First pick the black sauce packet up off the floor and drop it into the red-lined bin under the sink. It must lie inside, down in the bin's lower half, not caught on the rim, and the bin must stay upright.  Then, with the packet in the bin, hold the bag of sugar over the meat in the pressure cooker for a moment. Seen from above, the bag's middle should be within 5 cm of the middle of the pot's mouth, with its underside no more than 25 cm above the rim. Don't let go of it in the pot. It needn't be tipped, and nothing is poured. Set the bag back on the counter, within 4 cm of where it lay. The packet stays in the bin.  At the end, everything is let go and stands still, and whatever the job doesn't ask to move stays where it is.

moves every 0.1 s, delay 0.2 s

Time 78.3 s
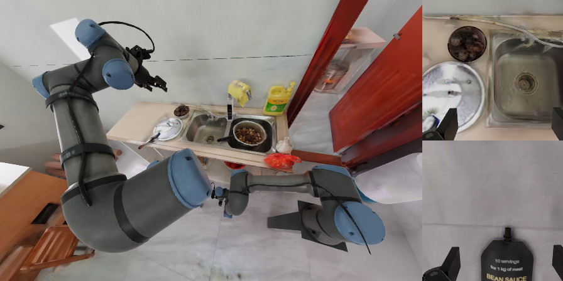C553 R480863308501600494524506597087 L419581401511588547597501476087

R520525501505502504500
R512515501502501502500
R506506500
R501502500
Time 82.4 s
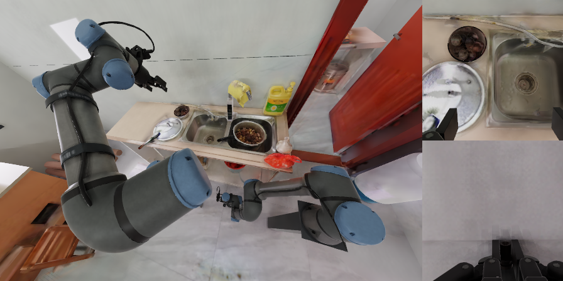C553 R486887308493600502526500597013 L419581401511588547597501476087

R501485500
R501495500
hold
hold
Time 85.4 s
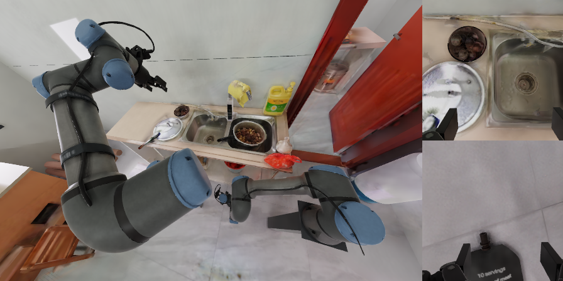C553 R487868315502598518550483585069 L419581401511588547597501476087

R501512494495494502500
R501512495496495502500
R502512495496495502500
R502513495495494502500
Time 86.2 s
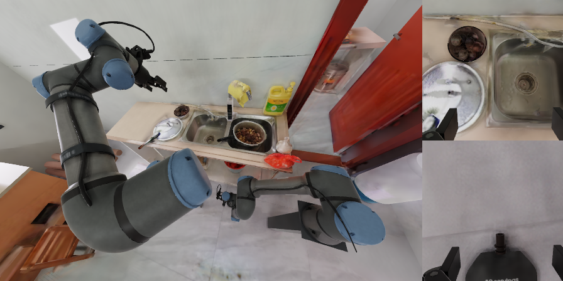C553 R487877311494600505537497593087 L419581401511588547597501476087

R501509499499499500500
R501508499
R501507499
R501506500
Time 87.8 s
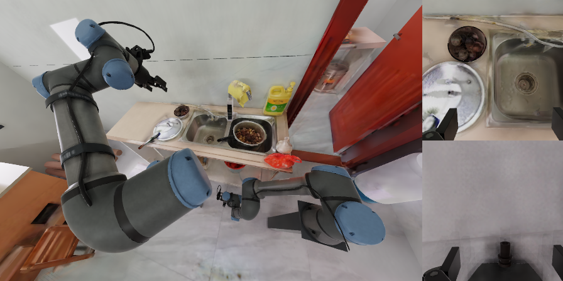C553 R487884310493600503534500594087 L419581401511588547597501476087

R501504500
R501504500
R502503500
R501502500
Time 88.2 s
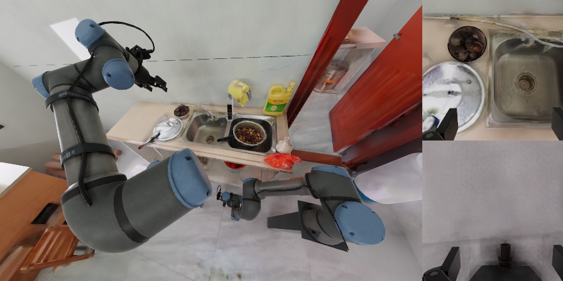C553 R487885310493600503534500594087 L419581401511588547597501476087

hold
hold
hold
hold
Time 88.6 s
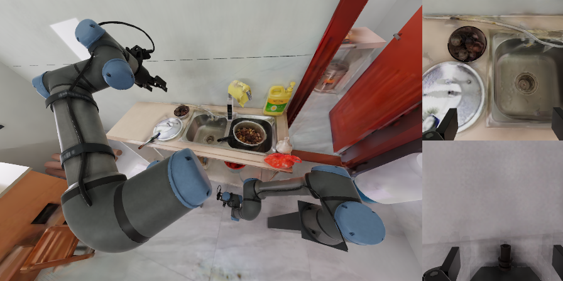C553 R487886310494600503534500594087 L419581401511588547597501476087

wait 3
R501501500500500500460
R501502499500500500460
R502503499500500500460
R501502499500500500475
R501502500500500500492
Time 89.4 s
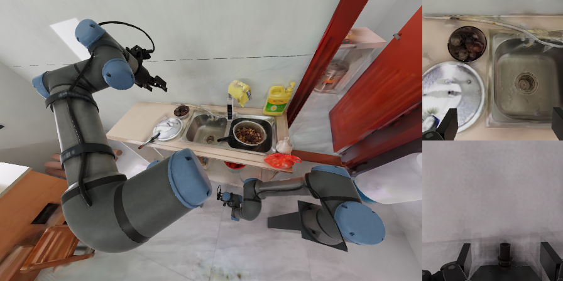C553 R488886310494600503534500594060 L419581401511588547597501476087

R500501500500500500460
R500501500500500500460
R500500500500500500460
R500500500500500500470
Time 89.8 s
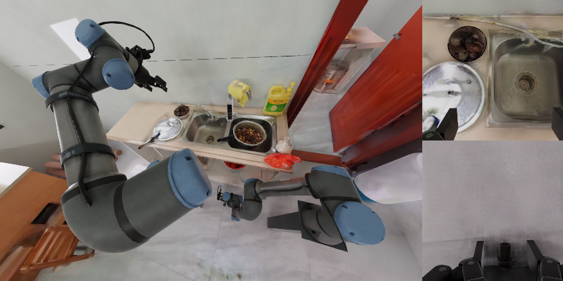C553 R488887310494600503534500594037 L419581401511588547597501476087

R500500500500500500485
R500500500500500500486
R500500500500500500486
R500500500500500500486
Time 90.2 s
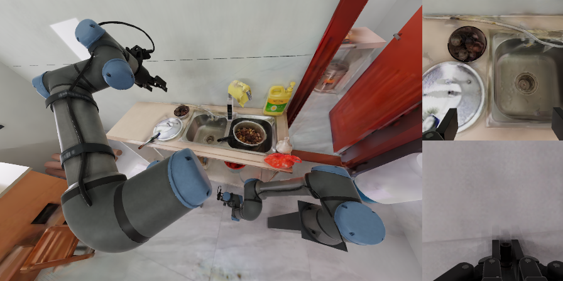C553 R488887310494600503534500594013 L419581401511588547597501476087

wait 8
R499495500
R499484500
R499472500
R498471500
R498483500
R498494500
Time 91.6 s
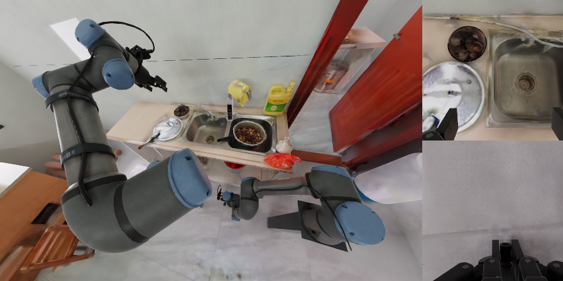C553 R489881310494600502534500594013 L419581401511588547597501476087

hold
hold
R498499500
R498499500
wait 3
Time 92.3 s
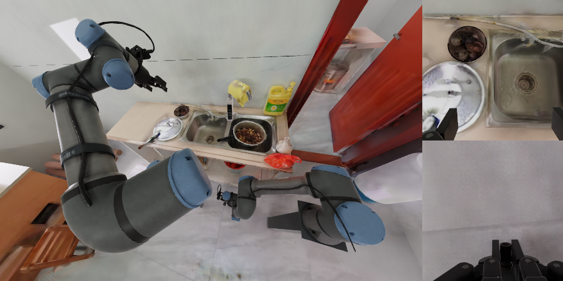C553 R488878310494600502534500594013 L419581401511588547597501476087

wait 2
R500499501500502500490
R500496504502505498490
R501490509505510496490
R501483513509514494490
R502475516512518494490
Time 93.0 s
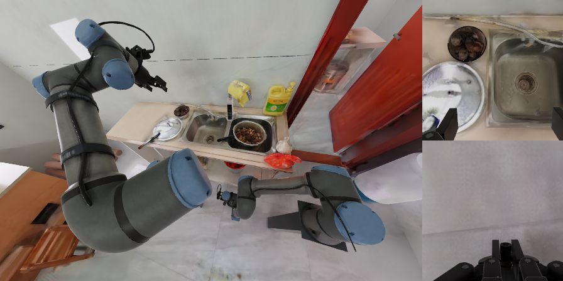C553 R488878310494600503536499593013 L419581401511588547597501476087

R502468518515520494490
R503461520517522495490
R503455521519522496490
R503449521520522498490
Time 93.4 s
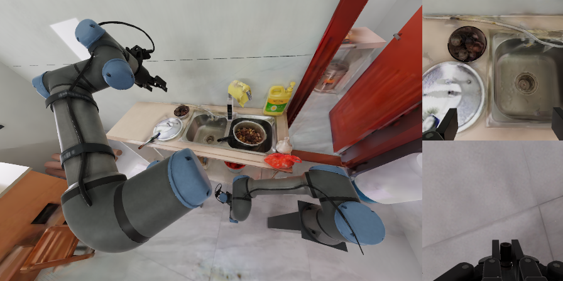C553 R489868317505598520557481580013 L419581401511588547597501476087

R503446521521521499490
R503443519521519501490
R503444517520517503490
R502448514518514504490
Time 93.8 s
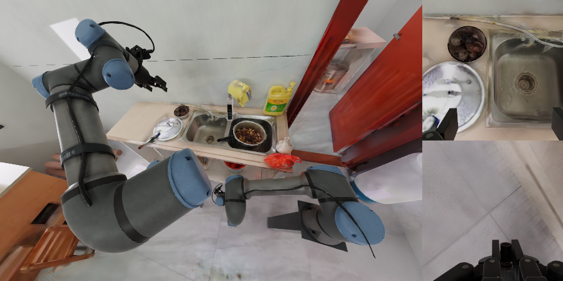C553 R490852323515591538573464558013 L419581401511588547597501476087

R501456512516511504490
R501465509512507503490
R501478505508504503490
R501490502503502501490
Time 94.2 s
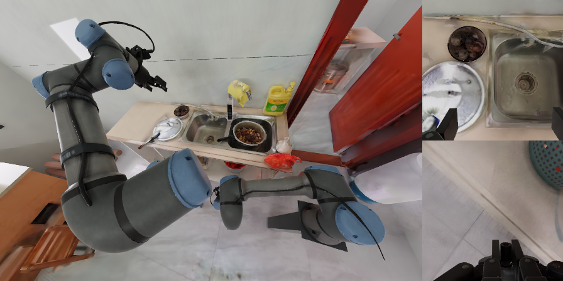C553 R491831329521579557584456531013 L419581401511588547597501476087

hold
hold
hold
hold
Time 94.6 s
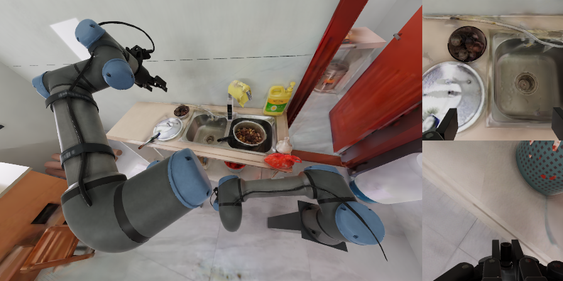C553 R491827330521577560585456527013 L419581401511588547597501476087

R500498501501500501490
R502490504504502502490
R505478507508505503490
R508465510513508505490
R509455513517509507490
R510445515520509509490
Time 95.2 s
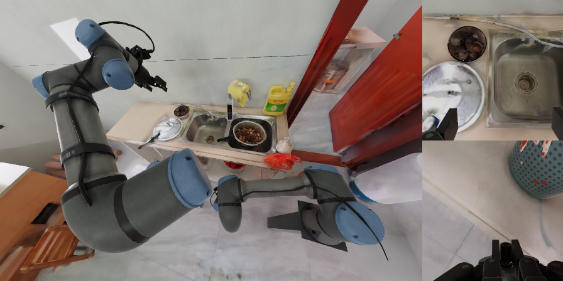C553 R492822332521574564588456521013 L419581401511588547597501476087

R510438515521509511490
R509432514522507513490
R507429513523505515490
R506427512523503516490
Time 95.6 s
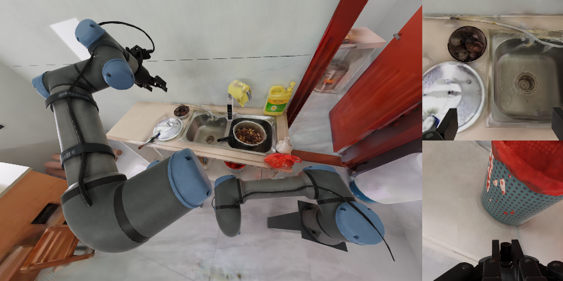C553 R495805337522561576593463503013 L419581401511588547597501476087

R504429509521502517490
R502434507519500516490
R501441504516498515490
R500450503513497513490
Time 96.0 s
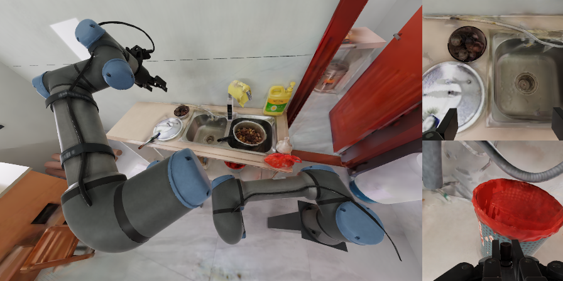C553 R498776341515538591598486489013 L419581401511588547597501476087

R500462501509497510490
R500476501506498506490
R501490500503499503490
R500498500
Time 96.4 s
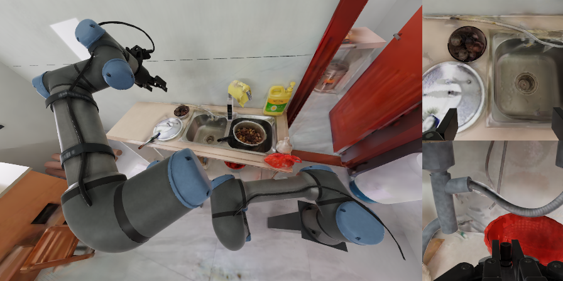C553 R498759342507525596600503492013 L419581401511588547597501476087

hold
hold
hold
hold
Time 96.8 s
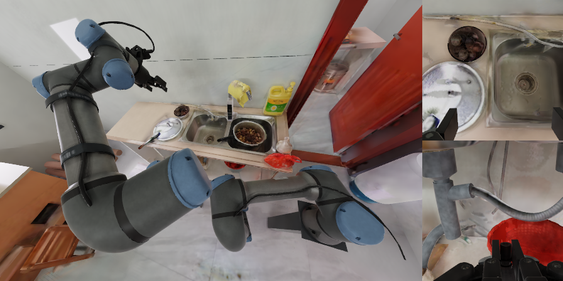C553 R497758342506524597600505492013 L419581401511588547597501476087

R501500505501500499490
R504498519506500498490
R509496539513499497490
R516495554519499496490
R523493560522499494490
R530492559524499492490
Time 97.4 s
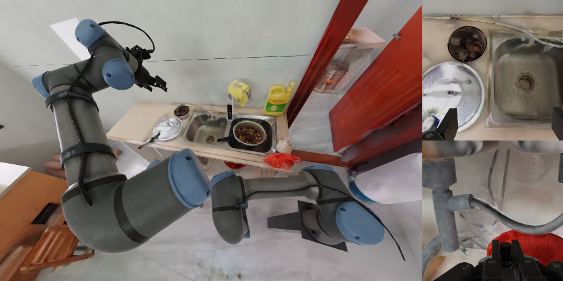C553 R499756351506514599600503493013 L419581401511588547597501476087

R535491551524500491490
R536492541522501491490
R531494528517501492490
R522497517511501494490
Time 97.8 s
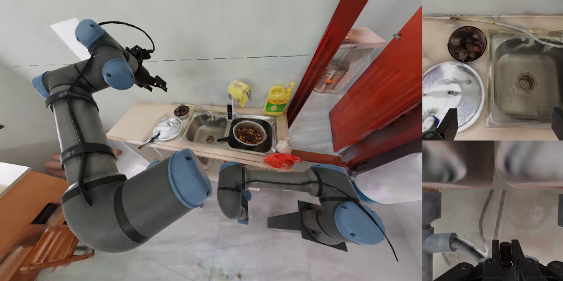C553 R510753371505484599600496494013 L419581401511588547597501476087

R511499506505500497490
R503500502
hold
hold
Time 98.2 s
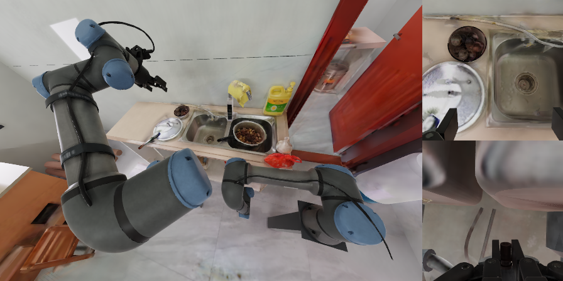C553 R516752377504471596599490493013 L419581401511588547597501476087

hold
hold
R503504504499502502490
R510514515495507505490
R520529528489514510490
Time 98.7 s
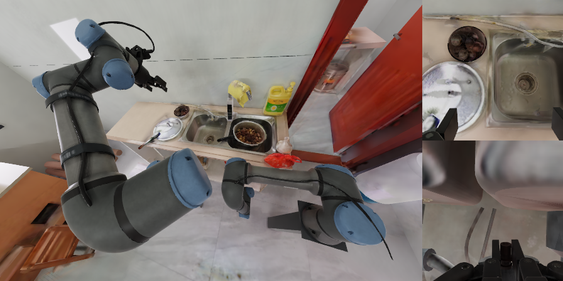C553 R516752377504471596599490493013 L419581401511588547597501476087

R527543538484519514490
R528550541482522518490
R525551539482522519490
R521547532483520519490
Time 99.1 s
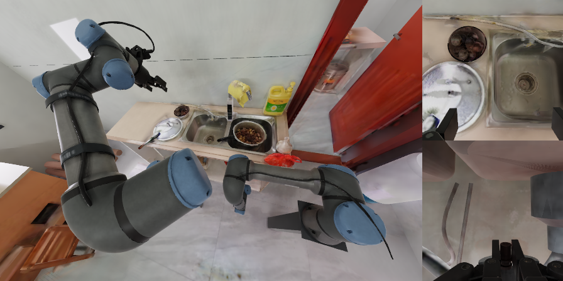C553 R524763387524486596597501476013 L419581401511588547597501476087

R517540524486516515490
R508525515491510511490
R503511507496504505490
R501503501
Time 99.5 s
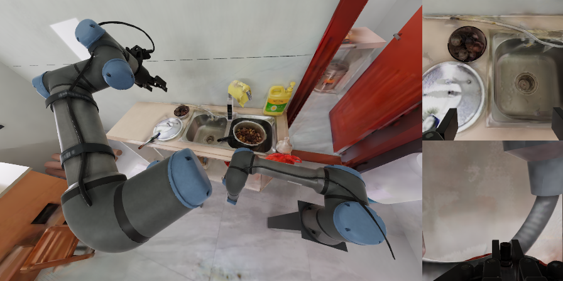C553 R531779399546513588587514452013 L419581401511588547597501476087

hold
hold
hold
R501501500500500500540
R501501500500500500540
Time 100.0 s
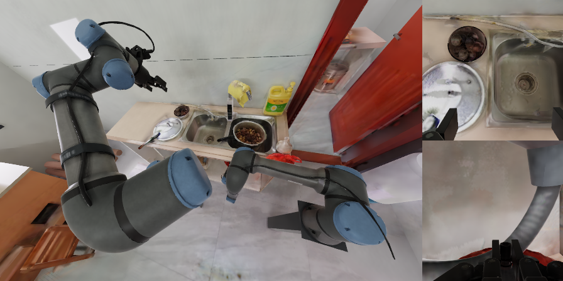C553 R531781400548516587585516450013 L419581401511588547597501476087

R501501500500500500540
R500500500500500500540
R500500500500500500540
R500500500500500500535
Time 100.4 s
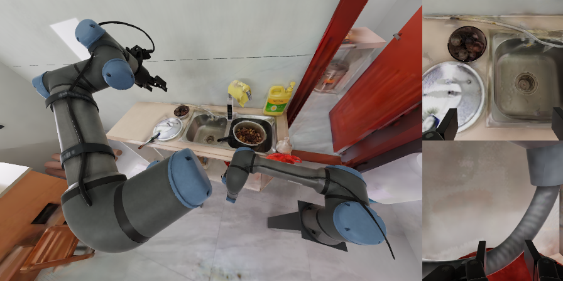C553 R531781400548516587585516450039 L419581401511588547597501476087

R500500500500500500521
R500500500500500500508
hold
hold
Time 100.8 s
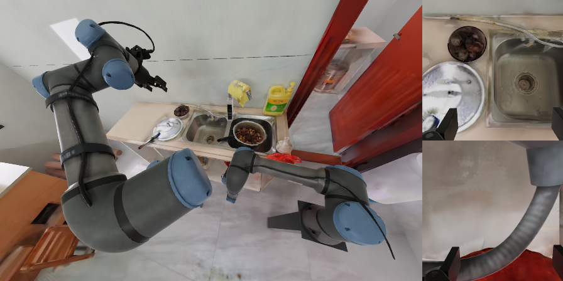C553 R531781400548516587585516450087 L419581401511588547597501476087

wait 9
R490499491499498500500
R465496467495493502500
R435491434490487504500
R419486407486483505500
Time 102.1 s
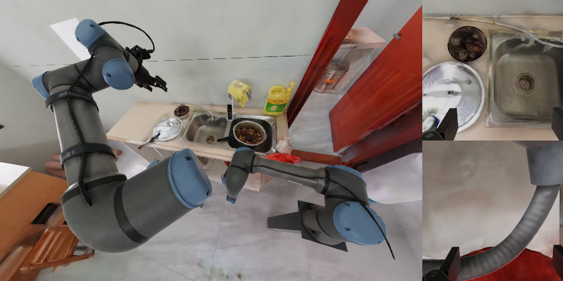C553 R529781398546517587586515451087 L419581401511588547597501476087

R424483395485481504500
R442484402487483502500
R464488431491488501500
R484494467496495501500
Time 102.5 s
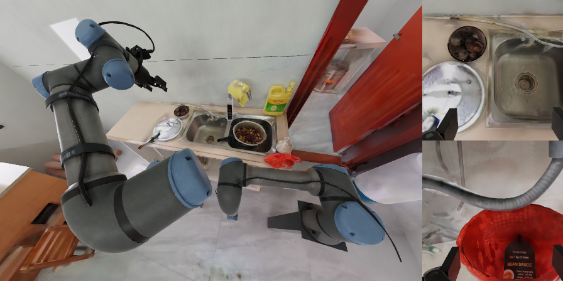C553 R506778370529531590593513465087 L419581401511588547597501476087

R495497492
R499498499
R499498500
hold
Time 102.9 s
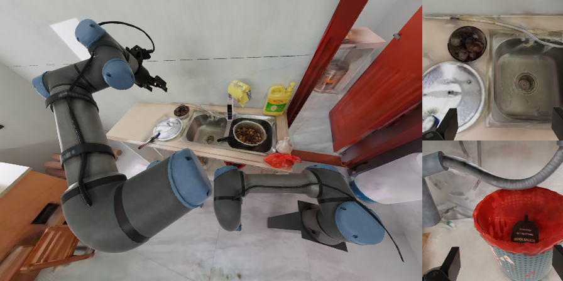C553 R498775353520539590596512474087 L419581401511588547597501476087

R498499500
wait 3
R497495498498500500500
R489484492495500499500
R480466484491499498500
R474450476487498497500
R473437469483497498500
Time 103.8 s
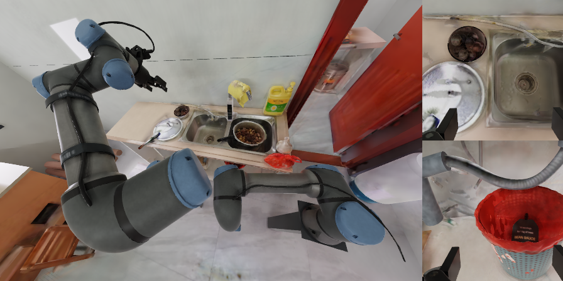C553 R495771351520542589596511474087 L419581401511588547597501476087

R476429462481496498500
R483425457480494498500
R492426455480493497500
R499432457481493498500
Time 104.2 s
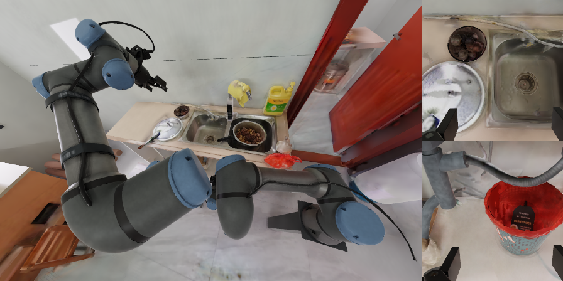C553 R486748339518559579597503476087 L419581401511588547597501476087

R505443462484493498500
R507457470487494499500
R507474480492496499500
R503488491496498500500
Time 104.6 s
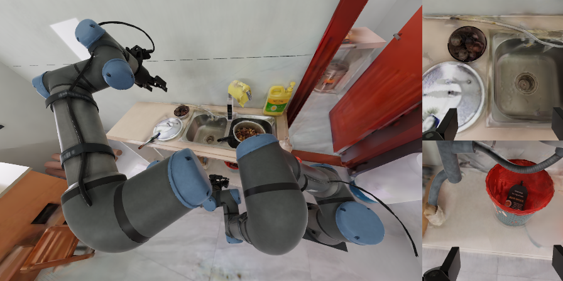C553 R485726326514574566599496484087 L419581401511588547597501476087

R502498498
hold
hold
hold
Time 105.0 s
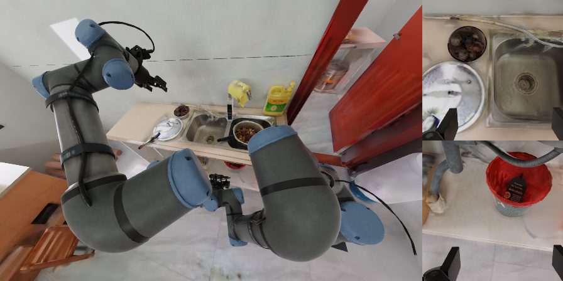C553 R486720321511578561599495488087 L419581401511588547597501476087

hold
R501495502
R500480506498501502500
R501458514495502504500
R503437521492502508500
R510421527491501510500
R518410530491501512500
